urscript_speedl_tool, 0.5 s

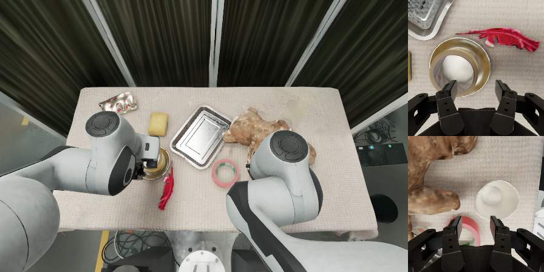R 156 705 140, 1 100 1, -2 1 -100, 42. L -217 732 196, -1 100 0, -1 0 -100, 56. Camera 838, -1 92 38, 100 1 0

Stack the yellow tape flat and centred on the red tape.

speedl(in_tool([0.111, 0.021, -0.042, 0.00, 0.00, 0.00]), a=5) # right
rq_move(128) # right
speedl(in_tool([0.001, 0.000, 0.001, 0.00, 0.00, 0.00]), a=5) # left
rq_move(87) # left
